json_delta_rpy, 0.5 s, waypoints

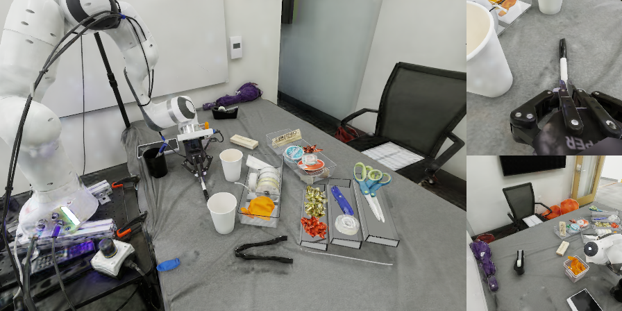R 432 -6 15, -10 -71 -70, -99 15 0, 10. Camera 250 -729 623, 34 75 -57, 89 -44 -6

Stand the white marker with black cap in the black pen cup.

{"arm": {"position": {"x": 0.2, "y": 2.8, "z": 174.2}, "rotation": {"roll": 6.0, "pitch": -0.3, "yaw": 1.6}, "grip": 0.00}}
